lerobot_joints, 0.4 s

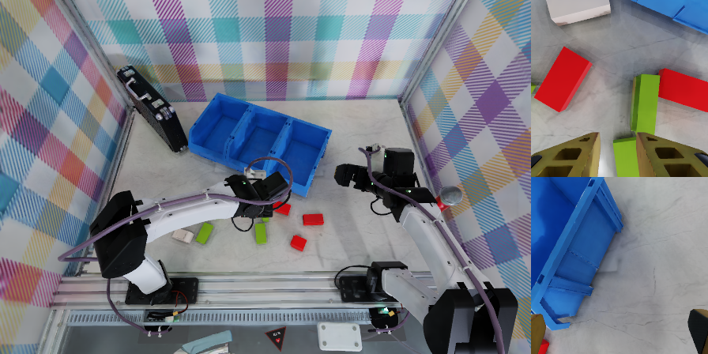R joints 0 59 38 -24 -16 12, 301 -258 150, 68 27 -68, 4 -94 -33, 95. L joints -60 96 69 -49 -20 -55, 226 35 99, 40 -2 -91, -4 -100 0, 25. Camera -109 -2 852, 50 1 -87, -1 -100 -1
{"right_j1.pos": 0.3, "right_j2.pos": 58.8, "right_j3.pos": 38.4, "right_j4.pos": -24.1, "right_j5.pos": -15.6, "right_j6.pos": 12.3, "right_grip.pos": 100, "left_j1.pos": -59.7, "left_j2.pos": 95.9, "left_j3.pos": 68.6, "left_j4.pos": -48.7, "left_j5.pos": -20.1, "left_j6.pos": -54.9, "left_grip.pos": 26}

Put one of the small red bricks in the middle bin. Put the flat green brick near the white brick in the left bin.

{"right_j1.pos": 4.5, "right_j2.pos": 50.0, "right_j3.pos": 36.3, "right_j4.pos": -34.9, "right_j5.pos": -19.0, "right_j6.pos": -0.6, "right_grip.pos": 93, "left_j1.pos": -59.7, "left_j2.pos": 95.9, "left_j3.pos": 68.5, "left_j4.pos": -48.7, "left_j5.pos": -20.1, "left_j6.pos": -54.9, "left_grip.pos": 42}
